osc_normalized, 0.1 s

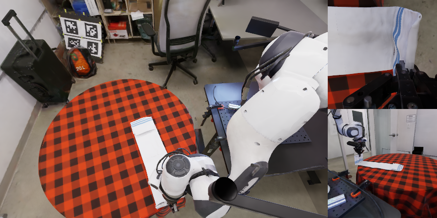R 504 361 88, 8 22 -97, -27 94 19, 5. Camera 528 390 896, -4 -53 -84, -100 8 0

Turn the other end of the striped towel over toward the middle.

[0.005, -0.017, -0.012, 0.080, 0.025, -0.002, 1.00]
